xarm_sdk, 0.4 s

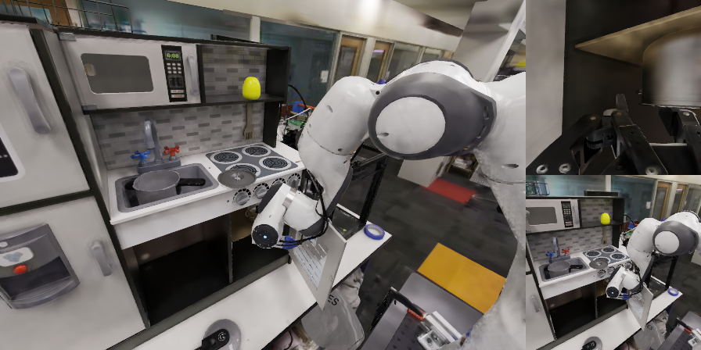R 662 -57 317, 60 -69 -40, 75 66 0, 36. Camera 154 464 859, 66 -58 -48, -64 -77 5
arm.set_servo_cartesian([662.2, -57.4, 317.0, -179.4, 66.1, 131.8])
arm.set_gripper_position(346)

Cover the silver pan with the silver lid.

arm.set_servo_cartesian([626.2, -17.1, 333.8, -179.3, 66.1, 131.8])
arm.set_gripper_position(343)
